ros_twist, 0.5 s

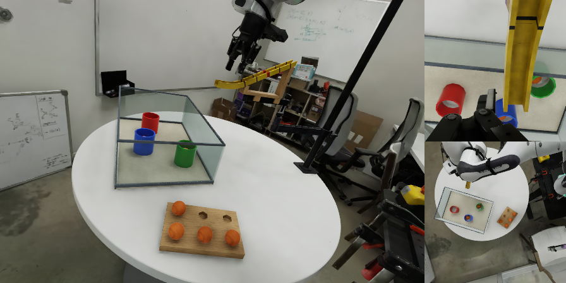R 701 -179 315, 8 17 -98, -89 45 0, 65. Camera 342 450 397, 45 -78 -44, -77 -58 25

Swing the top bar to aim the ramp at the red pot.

twist: {linear: {x: 0.006, y: 0.011, z: -0.051}, angular: {x: -0.01, y: 0.00, z: 0.01}}
gripper: {position: 0.064}
